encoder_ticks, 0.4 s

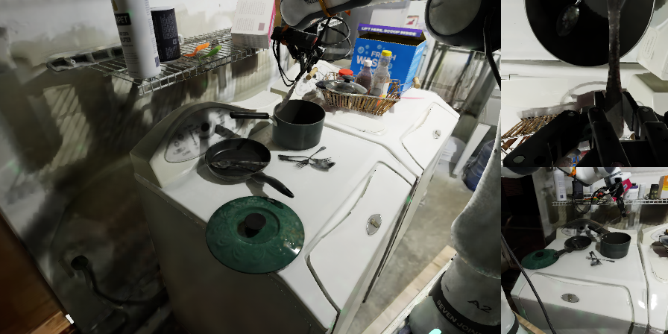R joints -14 18 3 -85 -21 116 70, 686 -218 251, 16 -35 -92, 95 30 5, 19. Camera 14 523 541, 65 -49 -58, -60 -80 1
1884,2249,2077,1076,1805,3366,2840,19

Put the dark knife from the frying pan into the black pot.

1856,2289,2069,1091,1759,3460,2697,0
